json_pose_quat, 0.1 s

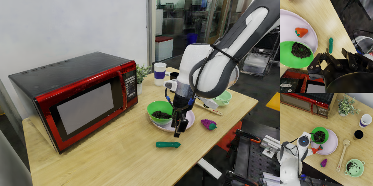R 424 141 99, 4 19 -98, -54 83 14, 59. Camera 280 590 561, 49 -69 -52, -82 -57 -2
{"arm": {"position": [0.424, 0.141, 0.099], "rotation": [0.048, -0.278, 0.955, 0.086], "gripper": 0.059}}

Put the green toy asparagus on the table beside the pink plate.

{"done": true}
